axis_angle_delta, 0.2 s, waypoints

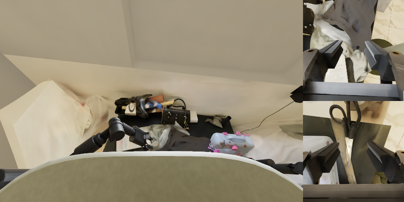R 249 -706 83, 15 -2 -99, -99 6 -15, 53. L 379 4 239, 0 -53 -85, -100 -1 0, 44. Base. Camera 118 1 982, 66 0 -75, 0 -100 0

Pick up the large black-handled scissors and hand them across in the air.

right position: 0.1 -0.5 -0.1; rotation: -0.21 0.19 -0.96 0.2; gripper: 5.4
left rotation: -0.34 -0.24 0.91 0.1; gripper: 4.5
